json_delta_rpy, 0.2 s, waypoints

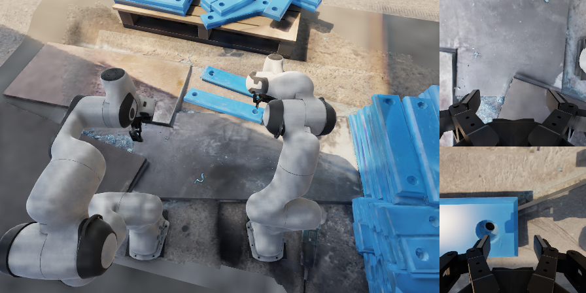R 628 -298 84, -13 -1 -99, -37 -93 6, 58. L 329 274 311, 0 1 -100, -100 3 0, 85. Camera -172 -43 1160, 45 -1 -89, 1 -100 2

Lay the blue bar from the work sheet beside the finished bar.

{"right": {"position": {"x": 0.9, "y": 0.9, "z": -9.5}, "rotation": {"roll": 0.0, "pitch": -0.1, "yaw": 0.2}, "grip": 0.67}}
